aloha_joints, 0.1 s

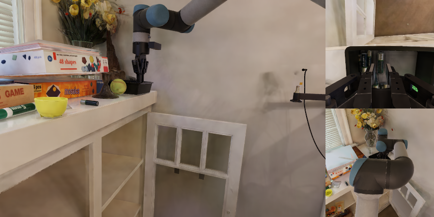R joints -238 -37 55 -109 -91 141, 546 -622 66, -1 -3 -100, 32 95 -3, 21. Camera 458 325 103, -2 -98 -18, -100 1 6
[-4.147, -0.645, 0.952, -1.894, -1.592, 2.460, 0.24]

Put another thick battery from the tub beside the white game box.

[-4.154, -0.625, 0.972, -1.925, -1.577, 2.454, 0.24]
